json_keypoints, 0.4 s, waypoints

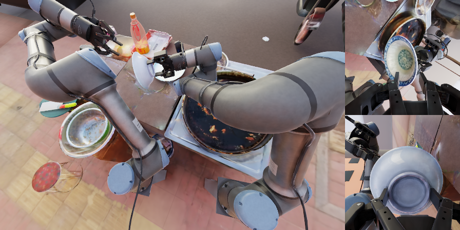R 492 229 310, -24 96 -17, 4 -17 -98, 79. L 517 370 394, -11 -85 -52, 52 -49 70, 40. Camera 76 -1 759, 39 16 -91, 19 -98 -10
{"right": {"points": [520.5, 114.5, 330.7, 490.1, 237.6, 358.5, 494.2, 220.8, 260.9]}, "left": {"points": [529.9, 471.5, 456.1, 532.5, 354.8, 415.2, 501.1, 384.5, 373.0]}}

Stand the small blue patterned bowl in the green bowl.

{"right": {"points": [520.3, 114.5, 330.5, 490.7, 234.1, 338.4, 493.1, 224.3, 280.9]}, "left": {"points": [547.4, 450.4, 460.0, 542.8, 332.4, 423.1, 513.8, 362.4, 379.7]}}
